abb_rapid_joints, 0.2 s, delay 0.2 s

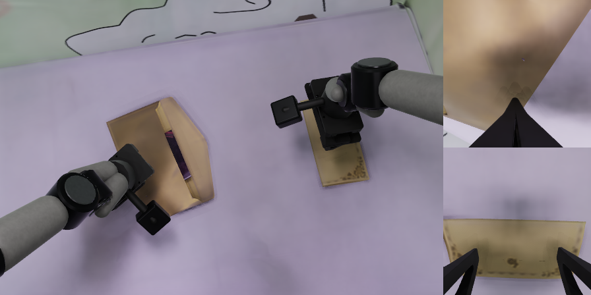R joints -74 36 -98 -78 24 21 -44, 438 -179 53, -2 9 -100, 100 6 -2, 75. L joints -53 55 -84 -100 -49 0 -33, 413 173 21, 35 -15 -92, -46 83 -31, 0. Camera 24 71 1092, 36 -6 -93, -16 -99 0
T_ROB_R: MoveAbsJ [-74.2,35.8,-98.0,-78.0,23.8,20.7,-43.9], vmax, fine, tool0;
T_ROB_R: g_MoveTo 75.1;
T_ROB_L: MoveAbsJ [-52.6,55.0,-84.3,-100.5,-49.4,0.1,-32.8], vmax, fine, tool0;
T_ROB_L: g_MoveTo 0.0;

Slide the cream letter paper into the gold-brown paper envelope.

T_ROB_R: MoveAbsJ [-75.8,38.9,-99.8,-78.7,22.7,19.7,-43.9], vmax, fine, tool0;
T_ROB_R: g_MoveTo 76.2;
T_ROB_L: MoveAbsJ [-52.5,55.0,-84.5,-100.4,-49.3,-0.1,-33.1], vmax, fine, tool0;
